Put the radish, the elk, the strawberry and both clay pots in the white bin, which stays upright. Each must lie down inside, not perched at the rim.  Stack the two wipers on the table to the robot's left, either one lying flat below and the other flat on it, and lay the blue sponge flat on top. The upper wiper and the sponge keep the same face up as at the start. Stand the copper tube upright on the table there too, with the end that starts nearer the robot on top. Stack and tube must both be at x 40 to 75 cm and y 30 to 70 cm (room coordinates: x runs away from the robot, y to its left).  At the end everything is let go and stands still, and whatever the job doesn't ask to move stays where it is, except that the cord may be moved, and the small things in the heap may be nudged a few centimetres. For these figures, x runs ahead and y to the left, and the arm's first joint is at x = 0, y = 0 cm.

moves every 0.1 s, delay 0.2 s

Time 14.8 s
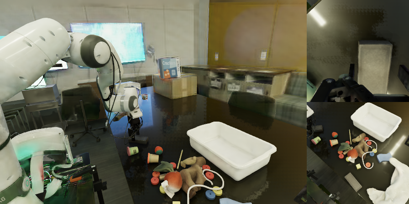C517 R461633477500600500530500596073e436492390

R502468439499514501500
R498478452500511501500
R499484455501512500500
R501487455502512500500
R504489451502513500500
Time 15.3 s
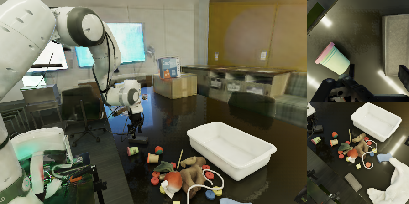C517 R465622461499600498540502592073e436477381

R504489459502512499500
R506489457502512499500
R506490456502513499500
R507490452502513499500
R506490461502512499500
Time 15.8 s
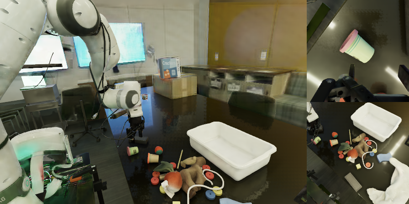C517 R467621446499600498549503587073e436470375

R506490460502512499500
R507490458503513499500
R508490453503514498500
R507490461503512498500
R507490460502512498500
